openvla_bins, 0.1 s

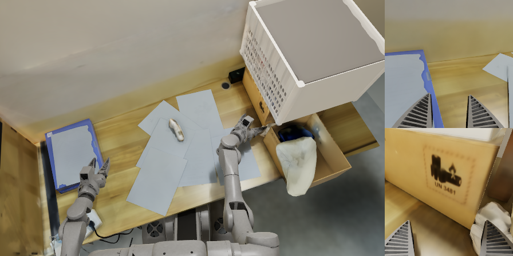R 334 -33 1550, 55 -35 76, 78 53 -32, 119. L -436 157 1395, 0 -54 84, 100 -4 -3, 59. Camera 1428, -2 -43 -90

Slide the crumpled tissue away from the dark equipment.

122 130 127 128 128 128 255 135 125 130 129 130 128 128
